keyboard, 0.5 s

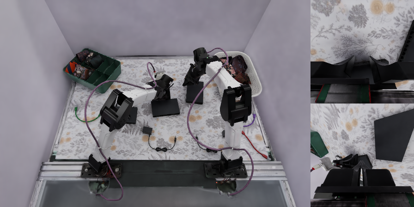R 150 834 638, -32 88 34, 84 43 -33, 0. L 20 930 611, 6 80 60, 99 -10 3, 52. Camera 950, -2 85 52, 100 2 0

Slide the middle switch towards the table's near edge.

L> d3 r15 w26 i3 q1 l1 x1
